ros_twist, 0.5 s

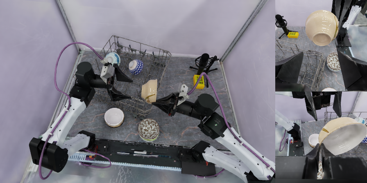R 146 -27 342, 26 97 -1, 97 -26 -1, 5. L 206 90 345, 1 -100 0, -100 -1 1, 84. Camera -161 27 940, 51 4 -86, 9 -100 1

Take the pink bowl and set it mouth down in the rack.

right_twist: {linear: {x: 0.001, y: 0.000, z: 0.003}, angular: {x: 0.01, y: -0.01, z: 0.00}}
right_gripper: {position: 0.000}
left_twist: {linear: {x: -0.001, y: -0.015, z: 0.000}, angular: {x: -0.02, y: 0.01, z: -0.02}}
left_gripper: {position: 0.085}
